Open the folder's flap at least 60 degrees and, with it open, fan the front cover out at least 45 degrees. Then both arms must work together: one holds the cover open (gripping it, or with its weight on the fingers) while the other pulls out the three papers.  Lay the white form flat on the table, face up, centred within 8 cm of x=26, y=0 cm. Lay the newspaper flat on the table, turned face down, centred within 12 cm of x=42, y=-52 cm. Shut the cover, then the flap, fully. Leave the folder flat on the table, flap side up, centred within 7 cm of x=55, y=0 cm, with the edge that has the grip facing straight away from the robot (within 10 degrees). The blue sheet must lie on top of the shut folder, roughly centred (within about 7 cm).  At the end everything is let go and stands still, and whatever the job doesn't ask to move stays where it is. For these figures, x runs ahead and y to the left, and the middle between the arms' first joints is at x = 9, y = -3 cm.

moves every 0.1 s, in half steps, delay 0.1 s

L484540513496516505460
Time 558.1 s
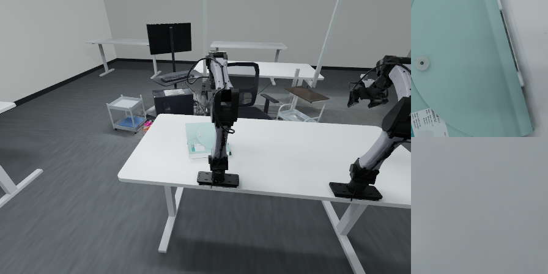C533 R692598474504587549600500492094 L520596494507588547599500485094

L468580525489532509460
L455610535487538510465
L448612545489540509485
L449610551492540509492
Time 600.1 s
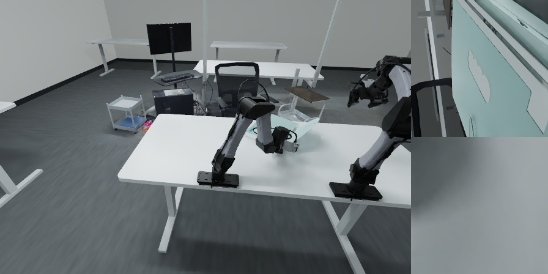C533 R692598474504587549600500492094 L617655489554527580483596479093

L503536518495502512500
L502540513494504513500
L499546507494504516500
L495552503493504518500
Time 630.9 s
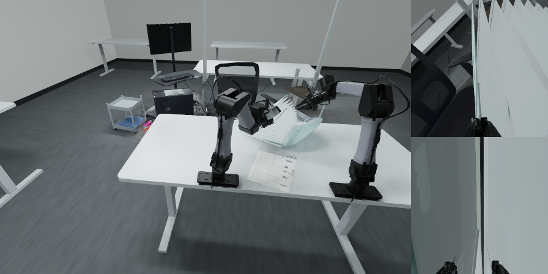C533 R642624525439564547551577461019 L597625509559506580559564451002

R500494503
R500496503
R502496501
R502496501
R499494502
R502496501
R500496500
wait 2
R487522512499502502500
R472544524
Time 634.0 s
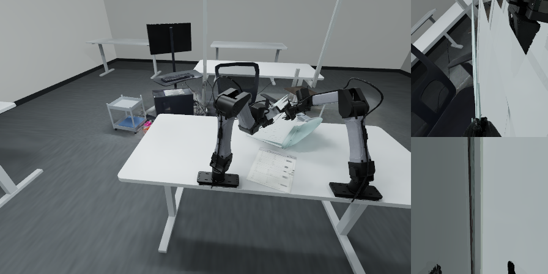C533 R622647540438562548550578463033 L597625509559506580559564451002

R500506497
R500504497
hold
hold
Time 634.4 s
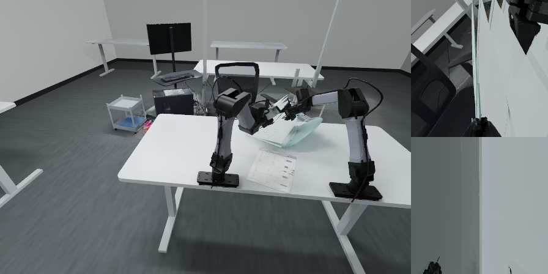C533 R622648540438563548550578463033 L597625509559506580559564451002

R500502497498500499467
R500502497498500499467
R500502497498500499487
R500502497
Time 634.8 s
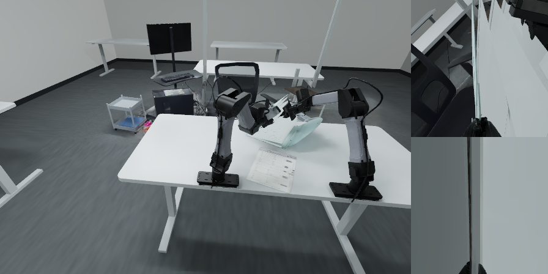C533 R622647540438562548550578463001 L597625509559506580559564451002

R500502497
R498502496
R498502496
R500502497
R514478480499496502500
R530454465502494501500
R557426446502494501500
R579398423502492501500
R601376412503494505500
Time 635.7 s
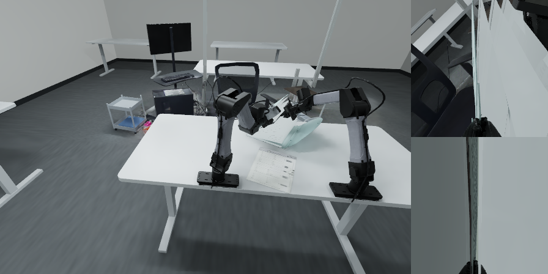C533 R625643536438563546552577463001 L597625509559506580559564451002

R608370410506494505500
R602378405508490509500
R592390397507488511500
R599408395498498514500
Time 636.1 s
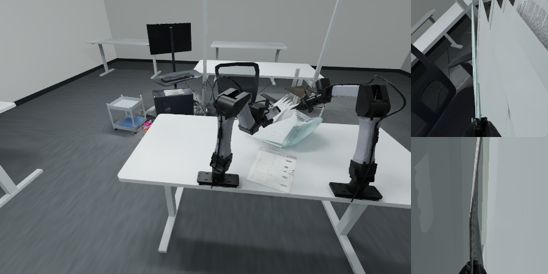C533 R645623525438560550549580465001 L597625509559506580559564451002

R609418396491510516500
R618410411499532517500
R621402422510550516500
R621388435522564514500
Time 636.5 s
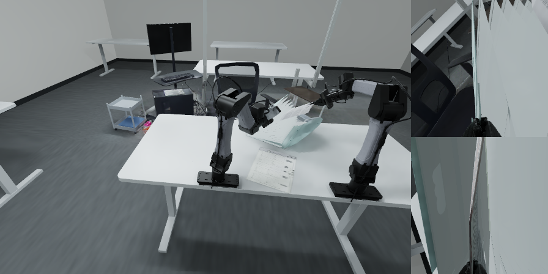C533 R665612514445557561537582456001 L597625509559506580559564451002

R628372451533572510500
R637364469546572495500
R643364474551570483500
R642390463545556457500
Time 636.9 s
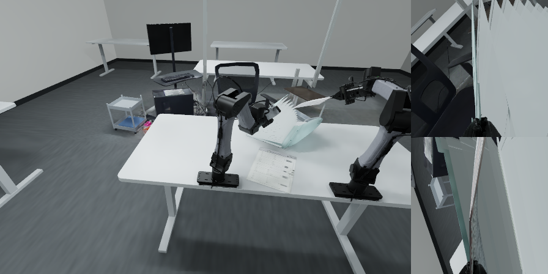C533 R682597509468547582524588459001 L597625509559506580559564451002

R642410450537544435500
R643448427521528408500
R645476410508516386500
R638500397495506373500
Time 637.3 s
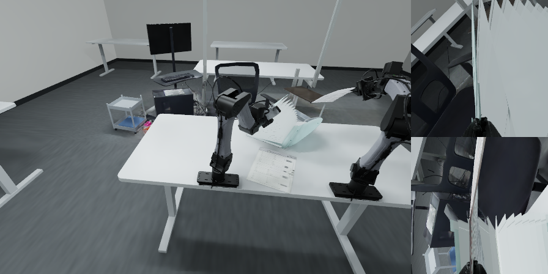C533 R705588502500542591546581463001 L597625509559506580559564451002

R630520387484502368500
R621530388476498364500
R618528393474494360500
R595530410473484356500
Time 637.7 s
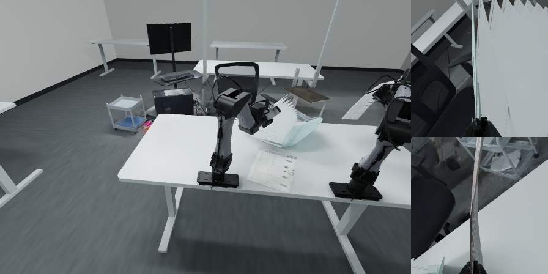C533 R728598482529546584583532454001 L597625509559506580559564451002

R576530426470476353500
R541546448461462357500
R518556463456452360500
R501566472449448365500
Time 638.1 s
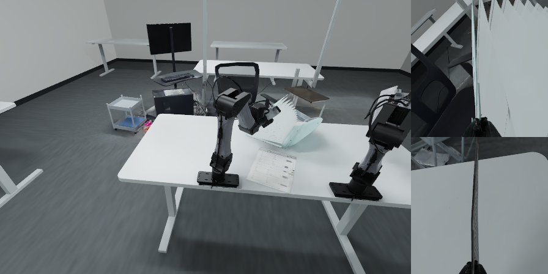C533 R733615474537546581592473473001 L597625509559506580559564451002

R495572475447446368500
R494574476445448370500
R493576478447448371500
R490576484454450382500
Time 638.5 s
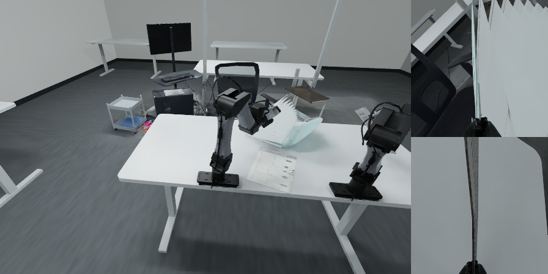C533 R730634470539551577573432508001 L597625509559506580559564451002

R485572490459452391500
R494558498473462411500
R503552503484472429500
R513546506496482446500
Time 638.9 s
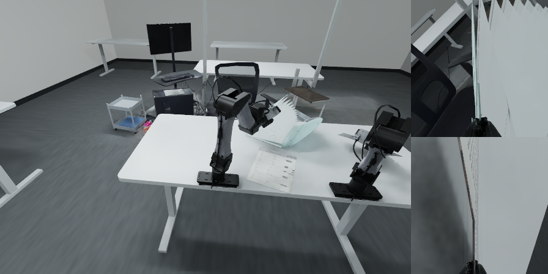C533 R725652467539555574540417540001 L597625509559506580559564451002

R515540507504488459500
R510520503506494471500
R503508497504498483500
R496502492502500491500
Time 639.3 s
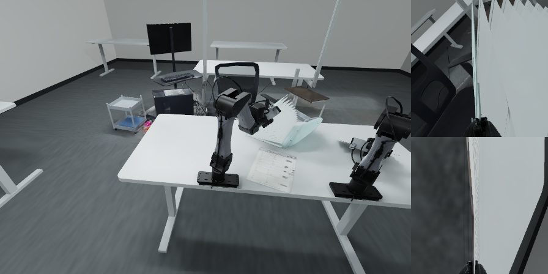C533 R727657469543547577524412541001 L597625509559506580559564451002

R496500492502500494500
R496500492
R495498493
R497498495
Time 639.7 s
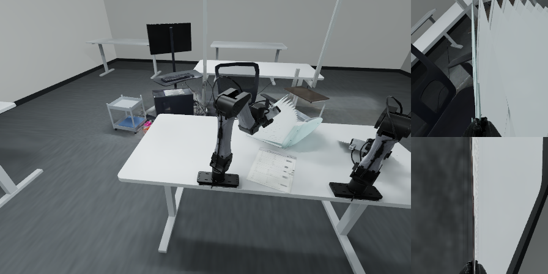C533 R727657469543546577523411540001 L597625509559506580559564451002

R498496496
R500496497
R500496497
R501496498
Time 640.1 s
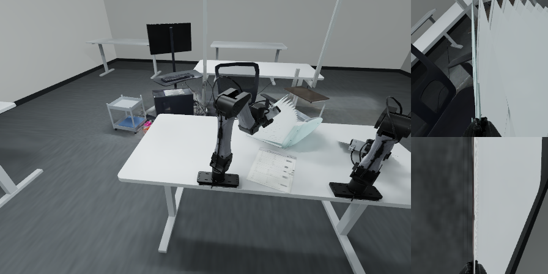C533 R727658468544546577522411540001 L597625509559506580559564451002

R501496498
R503496500
R503496500
hold
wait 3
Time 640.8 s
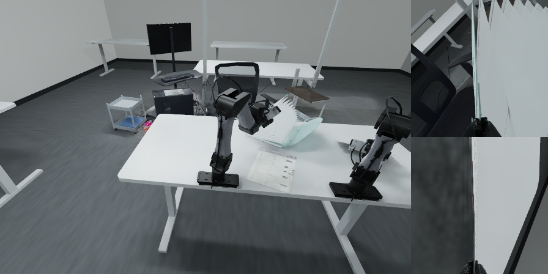C533 R727657468544546578522411540001 L597625509559506580559564451002

hold
R498522493489500504530
R496544483479500506530
R490560478469500515520
R485570474461498522500
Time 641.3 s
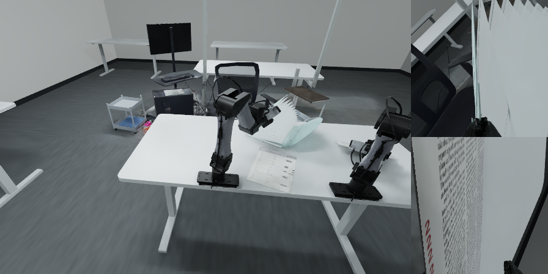C533 R726660467543550575523413545030 L597625509559506580559564451002

R473562464463502531500
R467544456467506535500
R457502461481514550500
R452466470494524563500
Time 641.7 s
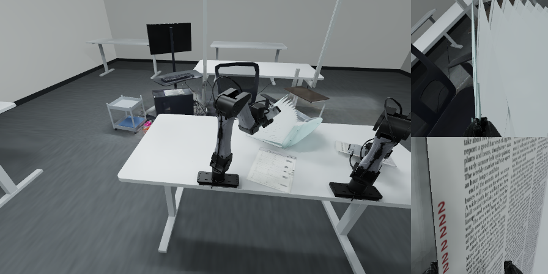C533 R722665461536567565537426556030 L597625509559506580559564451002

R453418494509536582500
R444394510516540598500
R438384518520546609500
R433382520522550616500
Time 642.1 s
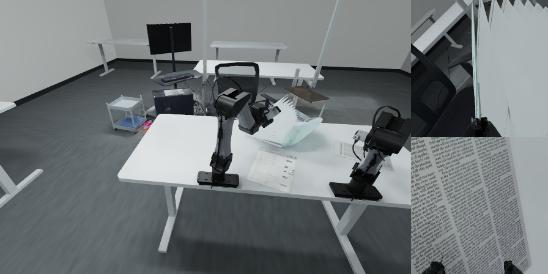C533 R721646464528568567564434540030 L597625509559506580559564451002

R424390522517556619500
R420392526513558621500
R400402544504554625500
R387414556496550628500
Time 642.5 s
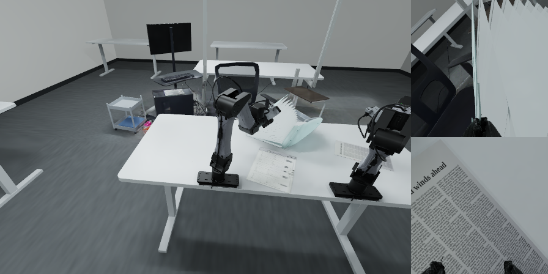C533 R714623470515569571594468512030 L597625509559506580559564451002

R368424566485546632500
R359428570477546632500
R358430571469544629500
R362430569465546625500
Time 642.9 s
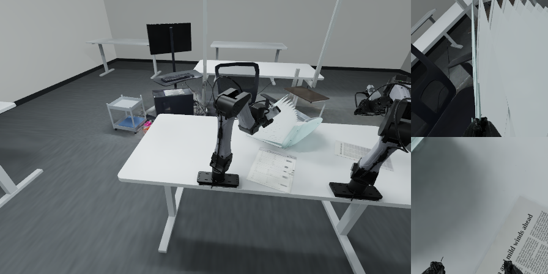C533 R696608484488572569597522494030 L597625509559506580559564451002

R368440572462540612488
R370448573461536601488
R361470576460524584494
R356484580459516570500
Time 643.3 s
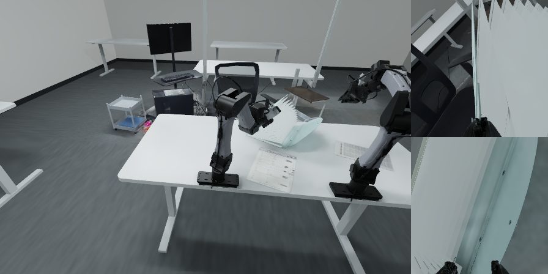C533 R677598498466570563576560475019 L597625509559506580559564451002

R351498583458508559500
R351506586457504550500
R362518582464502540500
R370530579467500532500
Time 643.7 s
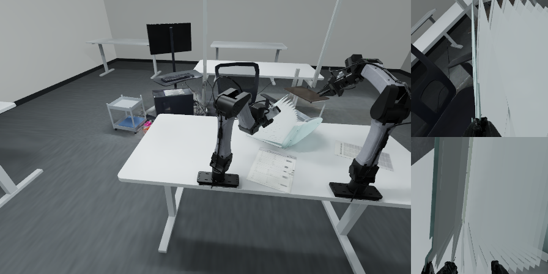C533 R651598514450569551561571464019 L597625509559506580559564451002

R391552567472500524500
R406566564481500516500
R417578561491500511500
R419582565499498507500
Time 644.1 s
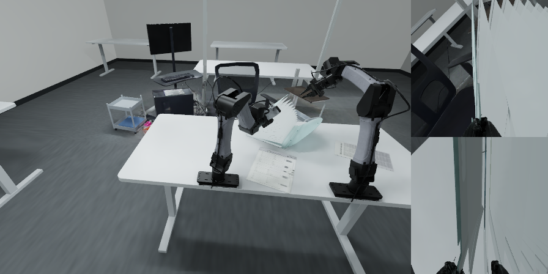C533 R638605521444570544557571459019 L597625509559506580559564451002

R442568553
R467550542
R487530531
R492522522
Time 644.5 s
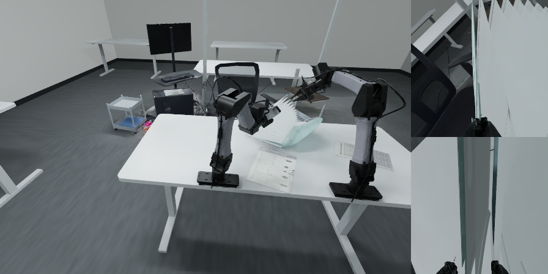C533 R632611525443569544557572460019 L597625509559506580559564451002

R492524519
R491526516
R492526512
R494522508
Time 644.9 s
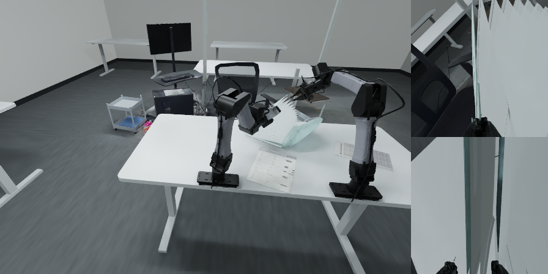C533 R632612527443569545556572459019 L597625509559506580559564451002

R495512503
R496504499
hold
hold
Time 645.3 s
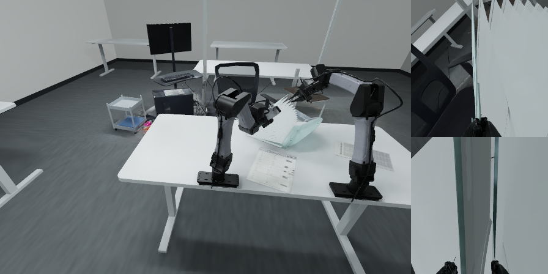C533 R631614527443569544556572459019 L597625509559506580559564451002

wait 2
R483526504500502503500
R465552510500502506500
R451568514502502507500
R445556524509502508500
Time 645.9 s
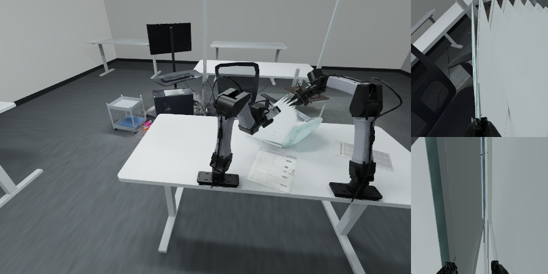C533 R627624526442571541555571456019 L597625509559506580559564451002

R449544538516502509509
R454546545518504507509
R459550549513504506505
R460548550512504505500
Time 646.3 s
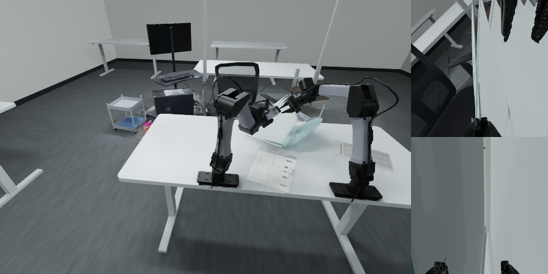C533 R618634529440568543553574458027 L597625509559506580559564451002

R463538547510502503500
R467532542510502503500
R470522538509502502500
R470512538509502502500
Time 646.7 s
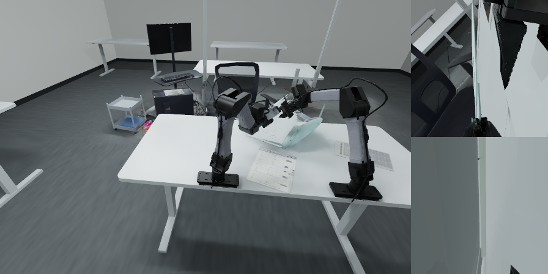C533 R612643534439566544552575460027 L597625509559506581559565452002

R478502532509502502500
R484506525507502501500
R493516518
R497520513
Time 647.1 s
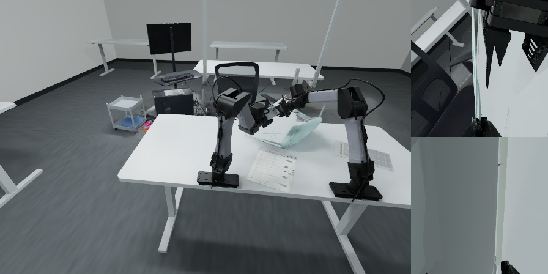C533 R610640537438563547551578464027 L597625509559506581559565452002

R499522510
R501524508
R501522508
R500522506495502496500
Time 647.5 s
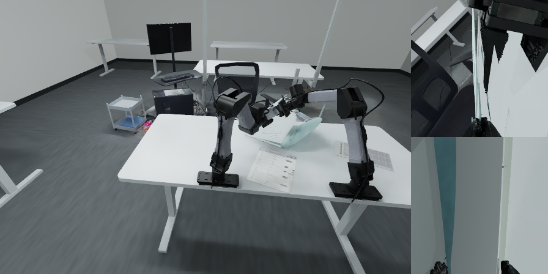C533 R610640537438562547551578464027 L597625509558506581560565452002

R502522504495502496500
R502522504495502496500
R503522503495502496500
R504522501495502496500
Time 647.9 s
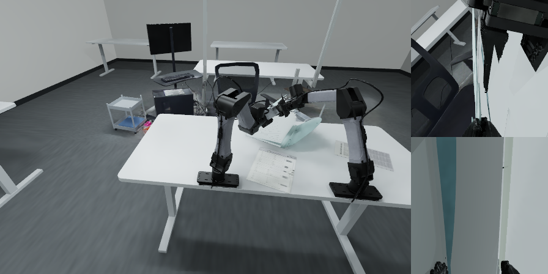C533 R610640538438562547551578464027 L596625510558506581560565453002

R506522502495502496500
R507518501495502496500
R510514498495502496500
R511508496495502496500
R512504495495502496500
R516500493495502496500
R518496491495502496500
R518496491495502496500
R518496491495502496500
R518496491495502496500
R518496491495502496500
R516498493495502496500
R513498490495502496500
R508496491
R505492494
R503488500
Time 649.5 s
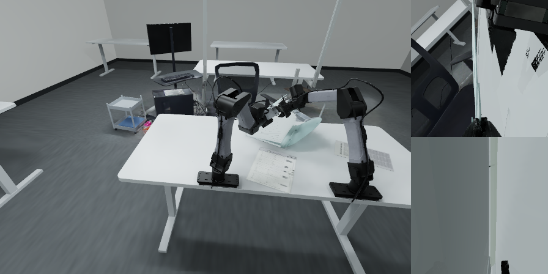C533 R612642536440566545552575460027 L596625510558506581560565452002

R500484503
R497482503
R496480505506498502500
R495478503506498505500
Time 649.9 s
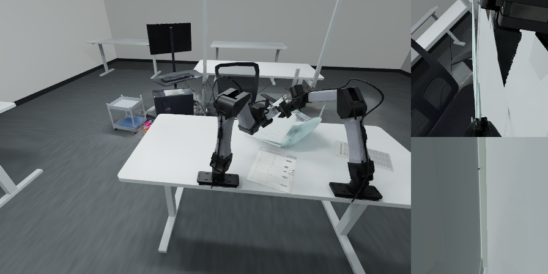C533 R612643536441567545553574459027 L596625509558506581560565452002

R495480503506498505500
R496476502505498504500
R496474502505498504500
R499472502505498504500
R500468500505498504500
R498468499505498504500
R496470499505498504500
R496474499
R496478499
